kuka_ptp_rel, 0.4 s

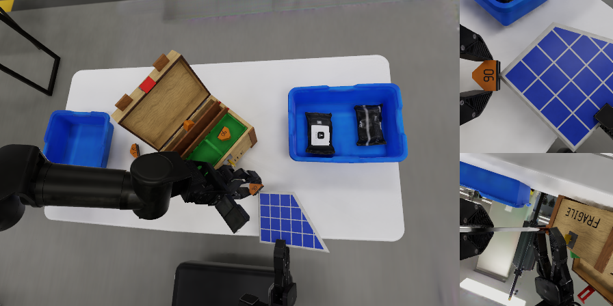R joints 33 -21 33 -87 77 45 -60, 232 -212 89, 98 5 20, -21 34 92, 5. L joints 91 165 65 -99 19 27 -28, 385 -128 98, 9 -44 -89, -67 63 -38, 38. Camera 296 -199 855, 23 18 -96, 6 -98 -17

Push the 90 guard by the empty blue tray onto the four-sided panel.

R: GRIP(0.0)
L: PTP_REL {A1 1.13, A2 0.25, A3 1.36, A4 -1.26, A5 -0.99, A6 2.16, A7 -0.57}
L: GRIP(0.0)
